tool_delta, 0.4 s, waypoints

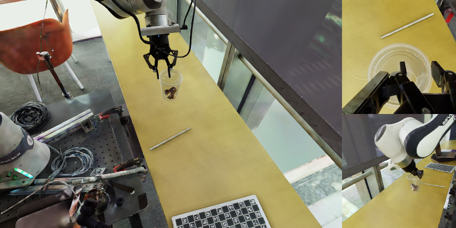R -29 579 620, 13 76 -63, -99 7 -12, 43. Camera 756, 0 80 60, 100 0 0

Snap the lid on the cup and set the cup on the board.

R628481609478502530461
